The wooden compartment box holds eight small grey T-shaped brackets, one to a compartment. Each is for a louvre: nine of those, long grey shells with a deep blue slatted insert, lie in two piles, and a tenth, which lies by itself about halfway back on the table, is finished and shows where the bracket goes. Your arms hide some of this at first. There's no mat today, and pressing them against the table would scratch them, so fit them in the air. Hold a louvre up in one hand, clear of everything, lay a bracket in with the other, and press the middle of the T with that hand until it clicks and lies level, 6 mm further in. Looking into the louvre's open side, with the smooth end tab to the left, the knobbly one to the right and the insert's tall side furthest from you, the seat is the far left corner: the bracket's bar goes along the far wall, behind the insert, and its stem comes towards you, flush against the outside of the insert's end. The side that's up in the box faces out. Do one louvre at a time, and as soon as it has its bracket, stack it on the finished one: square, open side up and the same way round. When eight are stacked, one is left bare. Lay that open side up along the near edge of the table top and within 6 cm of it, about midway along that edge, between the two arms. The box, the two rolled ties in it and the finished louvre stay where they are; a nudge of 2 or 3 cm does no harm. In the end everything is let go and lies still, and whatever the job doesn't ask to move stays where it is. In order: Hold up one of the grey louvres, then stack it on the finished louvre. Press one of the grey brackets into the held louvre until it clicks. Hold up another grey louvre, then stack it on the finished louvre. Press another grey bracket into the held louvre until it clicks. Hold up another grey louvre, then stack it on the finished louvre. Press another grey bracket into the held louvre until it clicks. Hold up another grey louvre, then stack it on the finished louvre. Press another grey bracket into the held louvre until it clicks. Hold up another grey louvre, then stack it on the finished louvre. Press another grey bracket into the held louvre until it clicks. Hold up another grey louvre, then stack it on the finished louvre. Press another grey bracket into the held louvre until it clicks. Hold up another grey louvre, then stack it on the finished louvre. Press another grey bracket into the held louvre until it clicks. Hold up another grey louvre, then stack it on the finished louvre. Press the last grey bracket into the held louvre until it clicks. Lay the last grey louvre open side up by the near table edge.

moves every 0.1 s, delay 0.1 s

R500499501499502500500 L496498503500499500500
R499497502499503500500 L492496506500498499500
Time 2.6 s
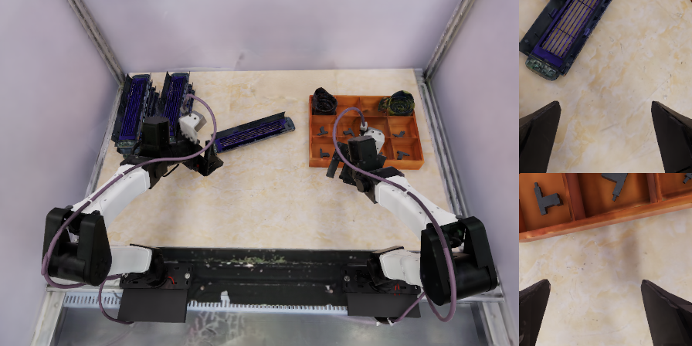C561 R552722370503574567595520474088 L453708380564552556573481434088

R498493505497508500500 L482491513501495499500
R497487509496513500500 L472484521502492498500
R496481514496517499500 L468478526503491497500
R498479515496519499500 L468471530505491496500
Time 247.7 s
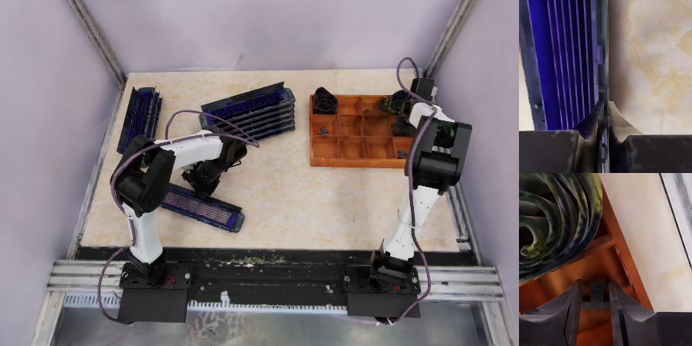C561 R608735415528581551588499453026 L440733359440580499534526590004

L501495501501500499523
L503496503501500499514
L504497504502500498512
L504497505502500498500
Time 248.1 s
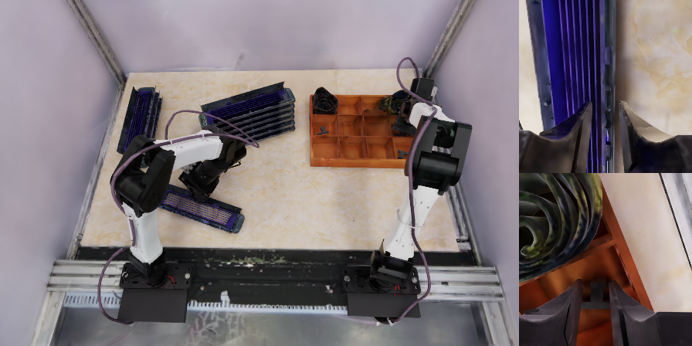C561 R608735415528581551588499453026 L439733358438579498534529590027

L505498506503500497500
L505498506503500497500
L505494506503500497500
L505490505502500497500
L505483505
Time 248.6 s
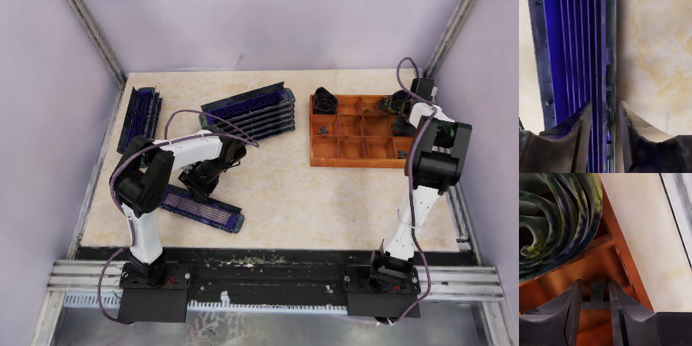C561 R608735415528581551588499453026 L439732358439579499534527590027

L503476503
L502476501501504499500
L501479499500507500500
L500483498501514501500
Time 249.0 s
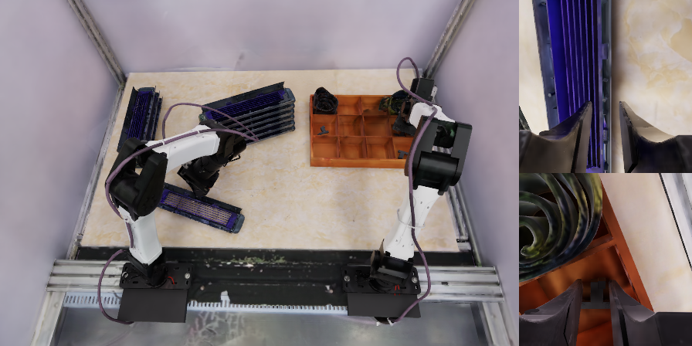C561 R608735415528581551588499453026 L441726360441580502535524591027

L502485498501520501500
L502487499502525500500
L501490499502528500500
L501495501503530500500
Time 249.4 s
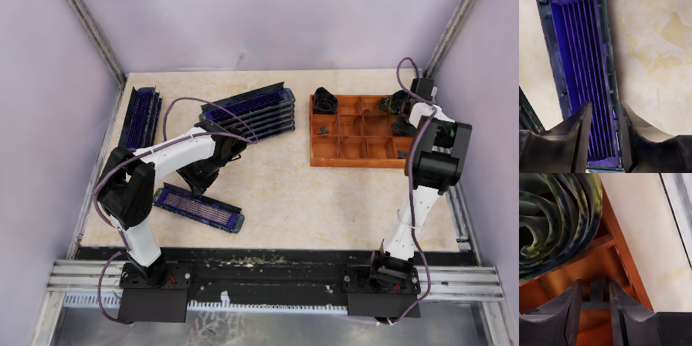C561 R608735415528581551588499453026 L441720358442581513549521585027

L504497504504531500500
L506498506504532500500
L507498508505532499500
L507498509505532498500
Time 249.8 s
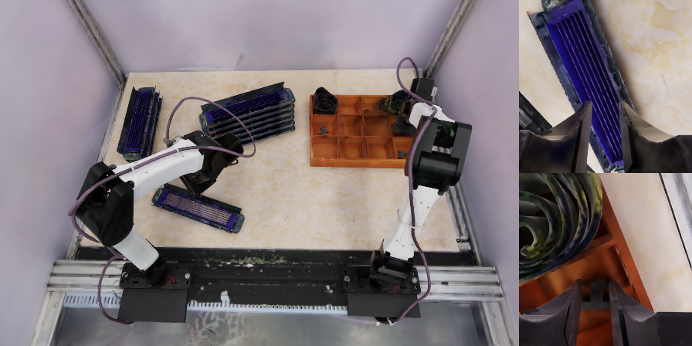C561 R608735415528581551588499453026 L440717357449581530570518569027

L508498509505532498500
L509498509505532498500
L511499510505532498500
L512500510505533497500
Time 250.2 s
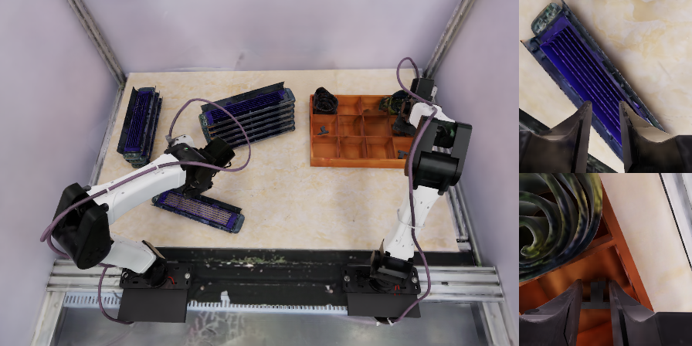C561 R608735415528581551588499453026 L439715356461580546587515548027

L514500510504533496500
L516501509504533494500
L518501510503534493500
L518502510503534493500
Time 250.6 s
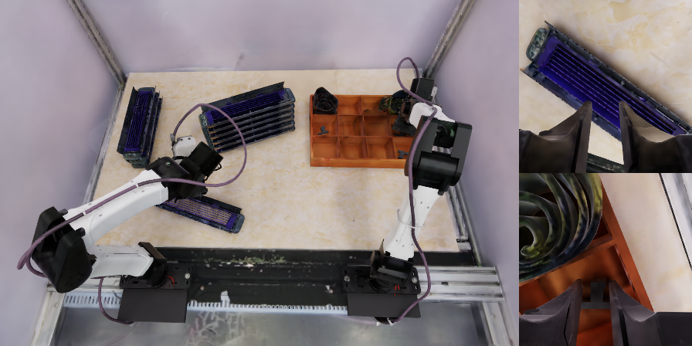C561 R608735415528581551588499453026 L438713356480579558598511519027

L519501510503534492500
L521501510503535492500
L521501510503536491500
L522500510503536491500
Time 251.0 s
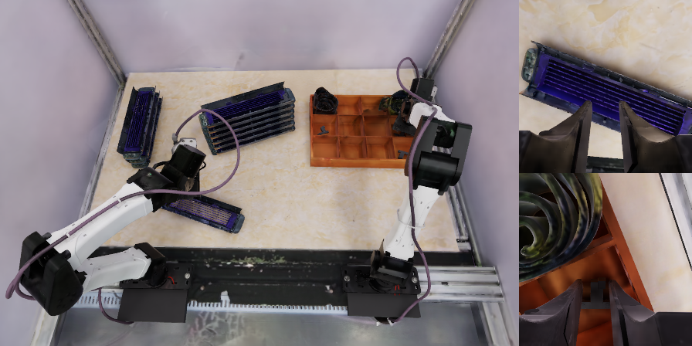C561 R608735415528581551588499453026 L438713356496580560600507496027

L522500510503537490500
L524499509504538490500
L524499509504538489500
L524498508504539489500
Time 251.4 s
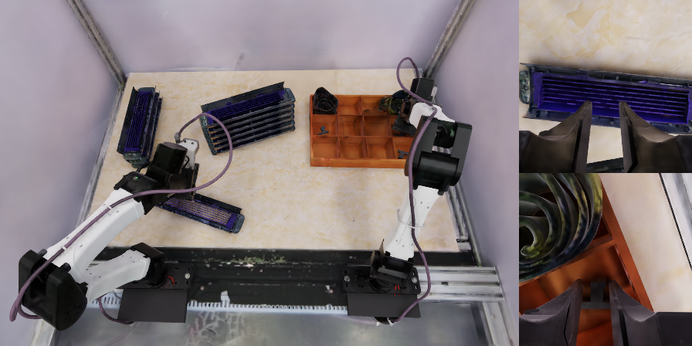C561 R608735415528581551588499453026 L438714356516581557596502471027

L524497509504539489500
L524497508505539489500
L524497508504539488500
L523495508504539488500
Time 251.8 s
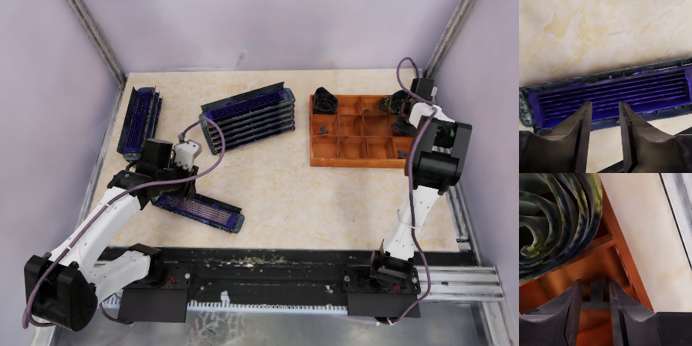C561 R608735415528581551588499453026 L439715356535581548584495447027

L522493508504539487500
L522489509505539487500
L521489508505539486500
L520490506504539486500
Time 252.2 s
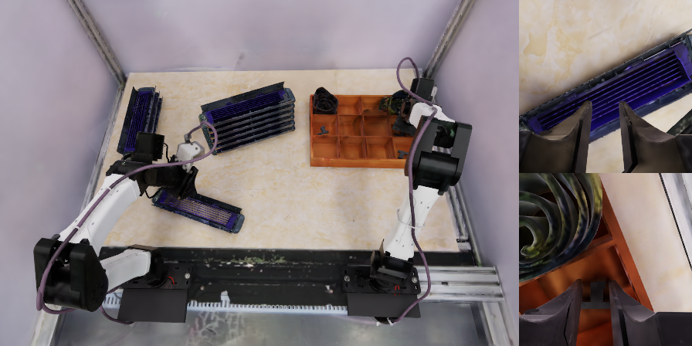C561 R608735415528581551588499453026 L440716357551580532566488425027

L519492504503538486500
L518492503502537486500
L517493502502536486500
L516493502501535486500
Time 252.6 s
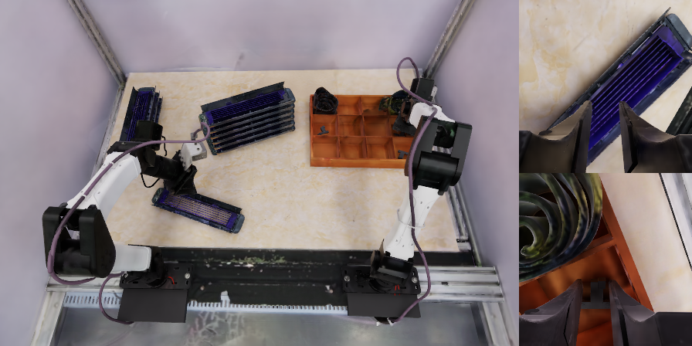C561 R608735415528581551588499453026 L441716358562578512539482410027

L515494501501534486500
L514495500499534486500
L513496499499532486500
L513497498497531486500
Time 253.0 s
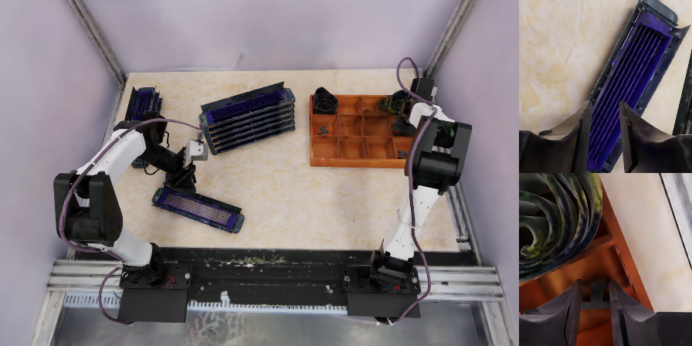C561 R608735415528581551588499453026 L442716359565575489509478403027

L513498497497529486500
L513499497497526487500
L511501497497523488500
L511502496497518490500
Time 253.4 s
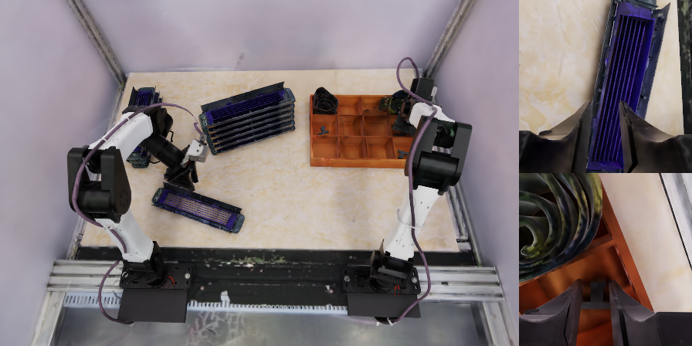C561 R608735415528581551588499453026 L442716359563570467480474406027

L510504497497514492500
L509507498498509493500
L509509499498506494500
L509510501499503494500
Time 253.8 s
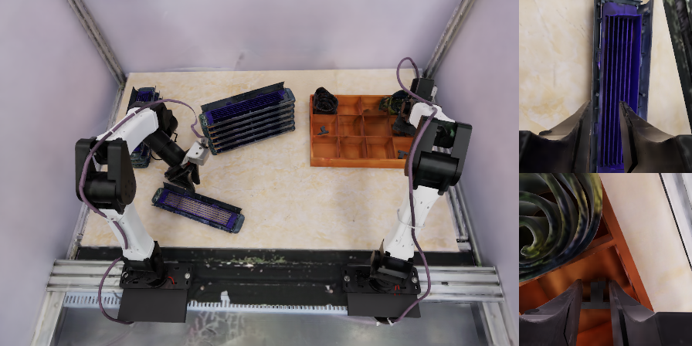C561 R608735415528581551588499453026 L442717358561568459469474409027

L509509501498502494500
L509508501498501494500
L509507501498501495500
L509506501498500495500
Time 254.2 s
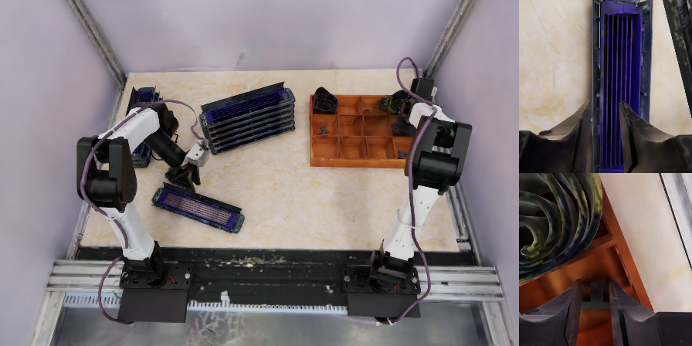C561 R608735415528581551588499453026 L442718358560568458467474409027

L509506501499500495500
L509506501498500495500
L509505501499500495500
L508503501499500495500
L507500502500499495500
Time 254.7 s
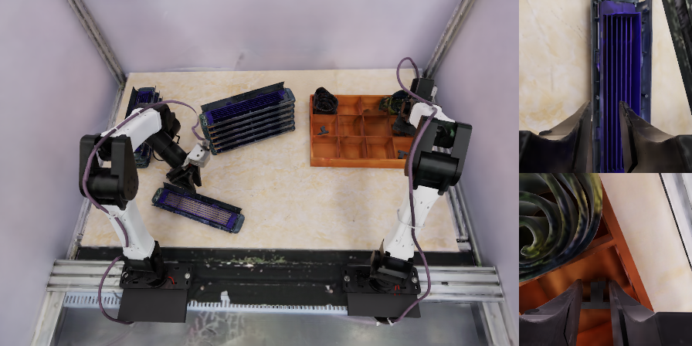C561 R608735415528581551588499453026 L443720358560567457466472410027

L505499501500499496500
L503500500
hold
hold
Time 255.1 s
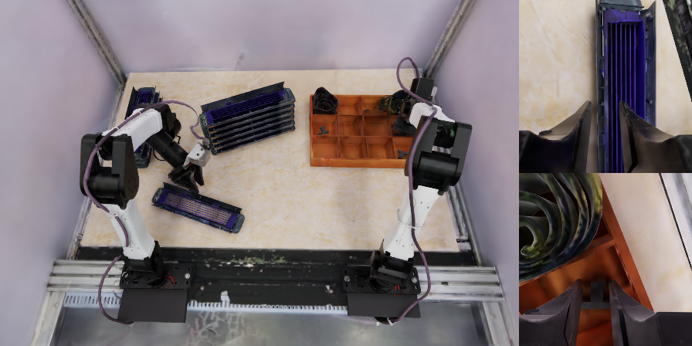C561 R608735415528581551588499453026 L445719359563564457465475410027

hold
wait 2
L499506500500500501509
L499511501500499501509
L498521502500499501507
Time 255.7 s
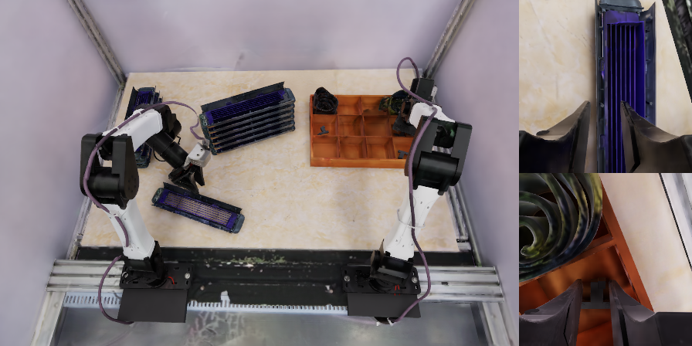C561 R608735415528581551588499453026 L445720358564564457465474410032

L498526503
L498527504
L498520505
L498516506
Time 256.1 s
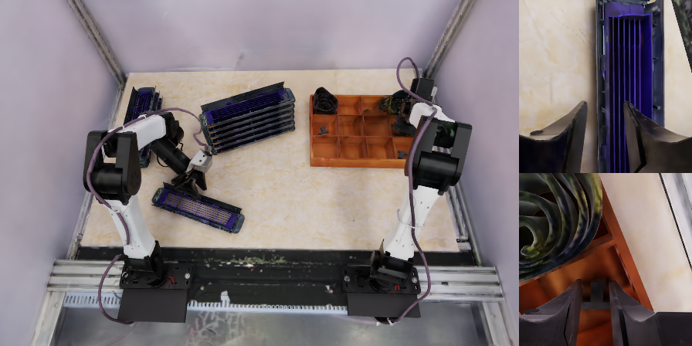C561 R608735415528581551588499453026 L445728358563563456465472410035

L498513505
L499513503
L498512502
L498510502
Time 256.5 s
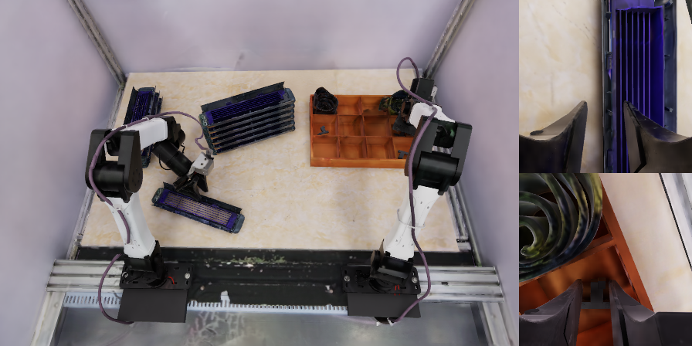C561 R608735415528581551588499453026 L445732358564564457465473410035

L498509502
L498509502
L498510502
L498507502
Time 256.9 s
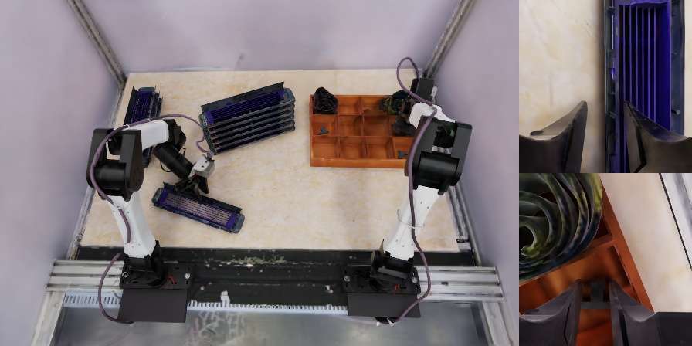C561 R608735415528581551588499453026 L445735358564564457465474410035

L498504501
L498501502
L498501501
L498500501
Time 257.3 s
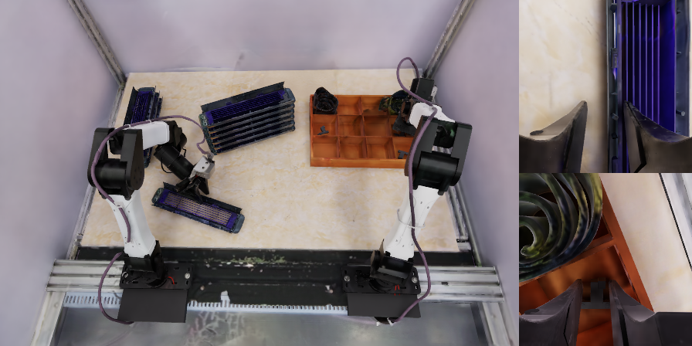C561 R608735415528581551588499453026 L445736358564564457465474410035

L498500501
L498500501
L498500501
L498500501
L498500501
L498500501
L498501501
L498500501
L498501501501500501465
L499500501501500501465
L499501503502501501477
L500504506504502501500
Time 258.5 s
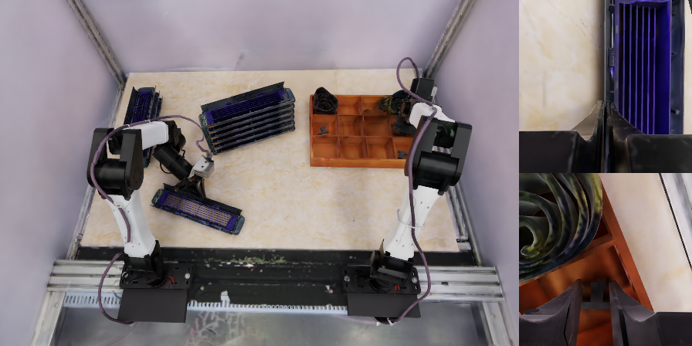C561 R608735415528581551588499453026 L445734357564562456467471410004

L500504506504502501500
L499504506504501501500
L499500505504501501497
L498495505504501501497
L499485505504501501497
L499476505503501501497
L499471503503499501497
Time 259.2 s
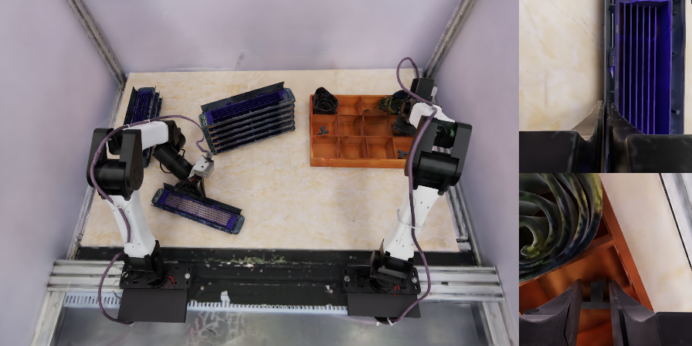C561 R608735415528581551588499453026 L444734358563564457466473410004

L501467499501497500497
L502467492498493499497
L504468486495489498498
L506474479492485498498
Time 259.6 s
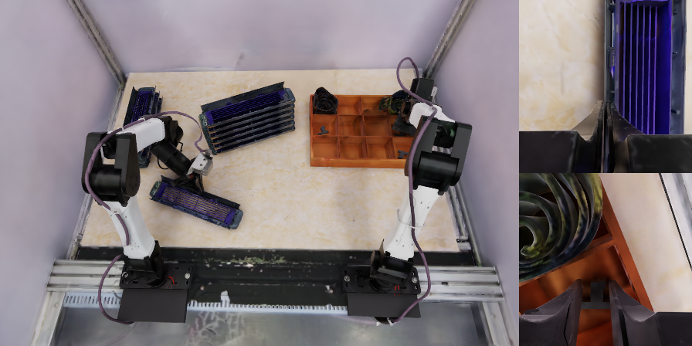C561 R608735415528581551588499453026 L444730361563569463467481408003

L508479473490481497497
L513481473489480496498
L519481478491479494497
L527480482492481493498
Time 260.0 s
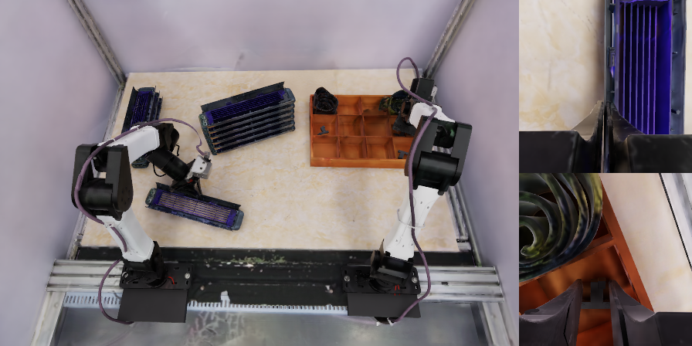C561 R608735415528581551588499453026 L443728356565571472481480404003

L532480483492483493498
L541478483492487492498
L545478483492489492498
L548478485492490492498
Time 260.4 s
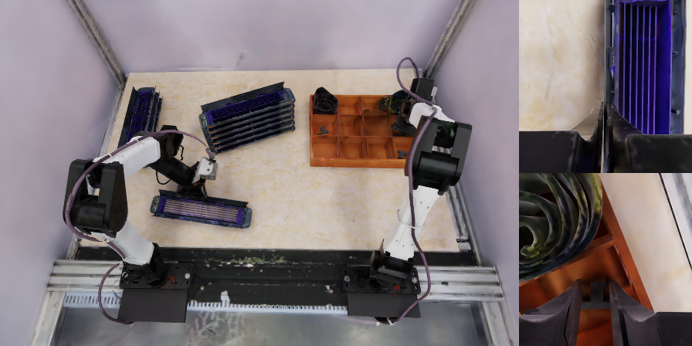C561 R608735415528581551588499453026 L449726354567572480490482402003

L549479486491491492498
L550480489491492492498
L549482491491492493498
L550483494491493493498
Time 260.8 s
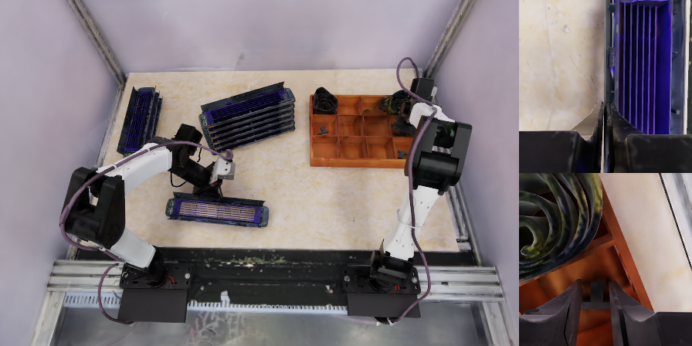C561 R608735415528581551588499453026 L463724352568571483495482402003

L550484498491494494498
L550490503492495495498
L550495508492496496498
L538496509494496496498
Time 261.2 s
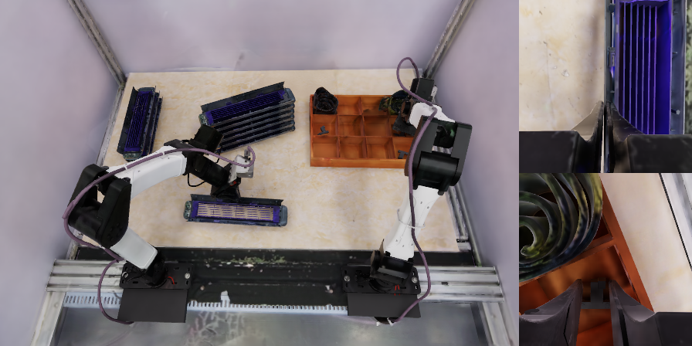C561 R608735415528581551588499453026 L475724351570569482497479402003

L529502508495496496498
L521506506496497496498
L518509504496498496498
L514512499496499497498
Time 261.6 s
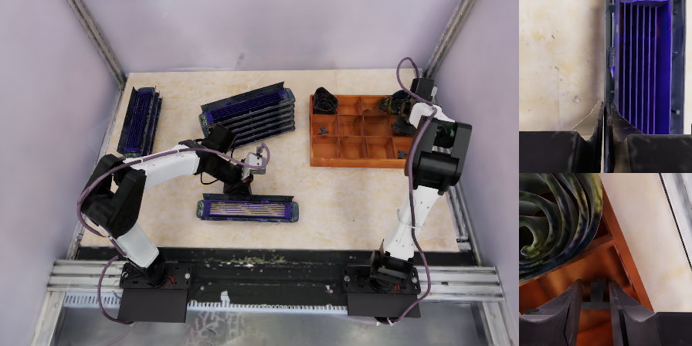C561 R608735415528581551588499453026 L482727354571568484499478403003

L511510496496500497498
L508509494495500498498
L506509493495501498498
L505508492495501498498
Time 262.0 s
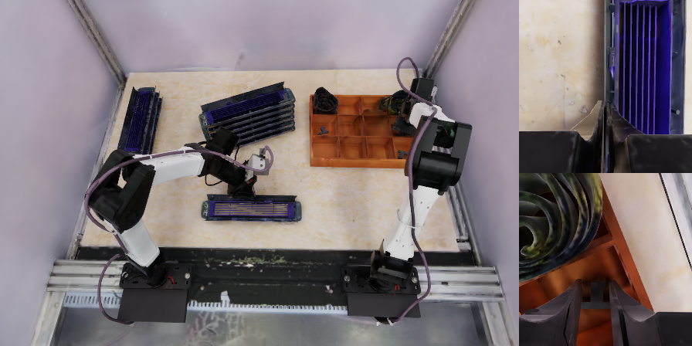C561 R608735415528581551588499453026 L484731356572568485500479402003

L504506491495501498498
L504507491494501498497
L504509490494501499497
L503509490493501499497
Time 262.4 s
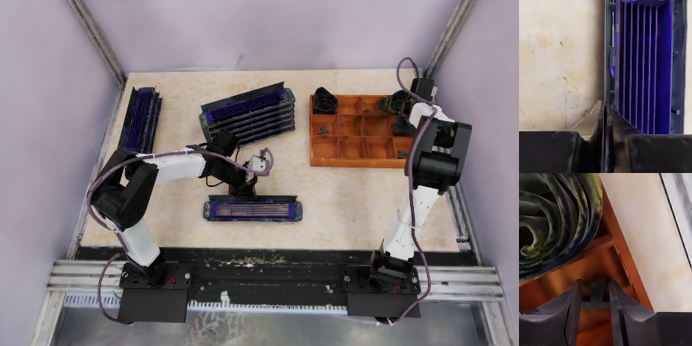C561 R608735415528581551588499453026 L484733356573567486500480402004

L502507489493501500497
L501505488493501500497
L501505489494501500497
L501505489494501500497
L501505489494501500497
L501504489494501500497
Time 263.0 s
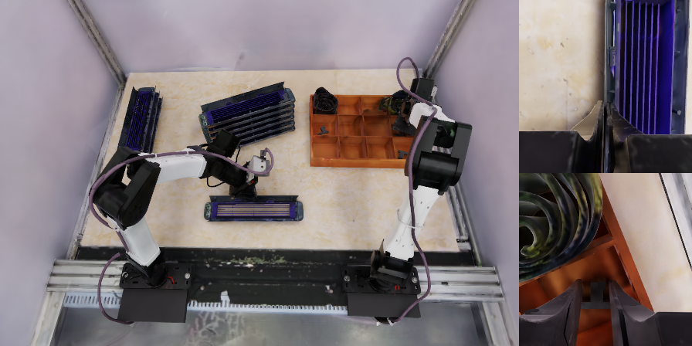C561 R608735415528581551588499453026 L485734356573567486500479402004

L500504489495501500497
L500504490495501500497
L500503490496501500497
L499503492497501501497
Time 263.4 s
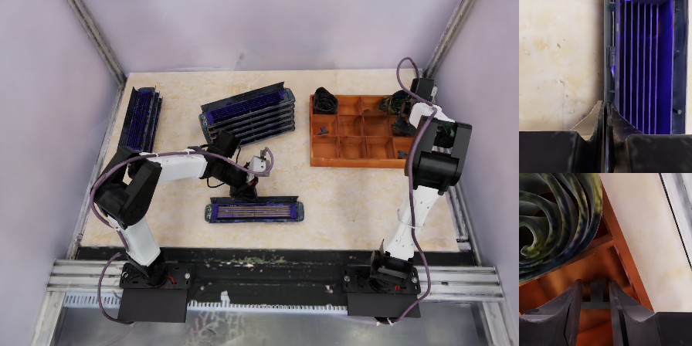C561 R608735415528581551588499453026 L485734356574566484500477403004

L499502493497501501497
L498502494497501501497
L498502494
L498502495
L498502495
L498502495
L498502495
L498502496
L498502496
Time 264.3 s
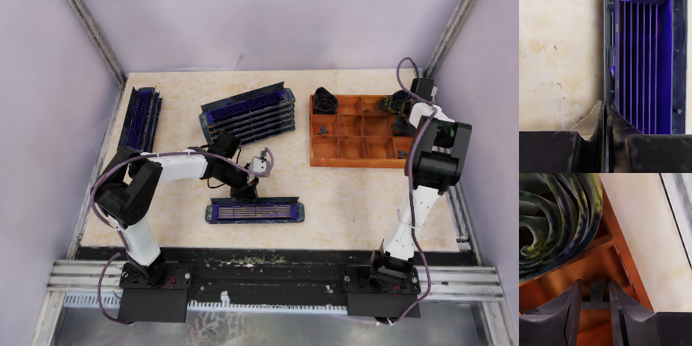C561 R608735415528581551588499453026 L486735355574565483499476403004

L498502497
L498502498
L498501499
L498502499
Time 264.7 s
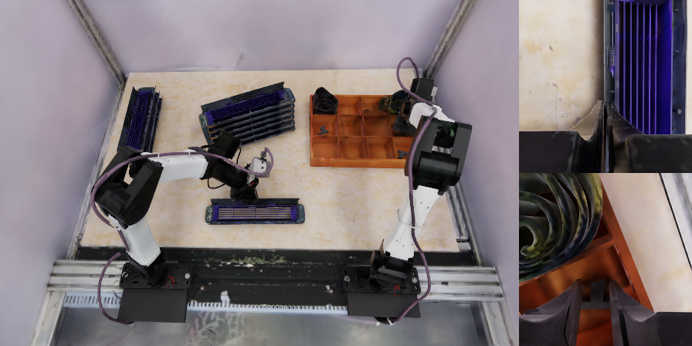C561 R608735415528581551588499453026 L486735354574565482499475403004

L498502499
L498501499
L498502499
L498501499
L498501499
L498502499
L498501499
L498500499500500501514
L498498499500500501507
L498497500500500501505
L500494506
L501494506503499500522
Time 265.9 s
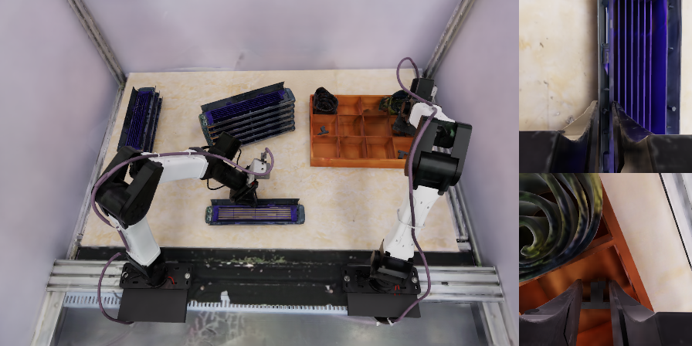C561 R608735415528581551588499453026 L485735352573565480499472404013

L501494507503499500522
L502493509505499499517
L505492516508498497500
L506492517508498497500
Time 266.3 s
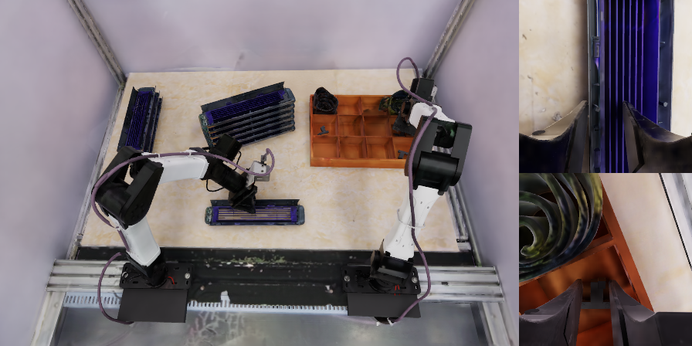C561 R608735415528581551588499453026 L484735350571566476499467405033

L506492517508498497500
L506488517509498497500
L506484518509498497500
L506478518509498495500
L506471518508498494500
L508467519509496489500
L510464521510495483500
L513464525512493475500
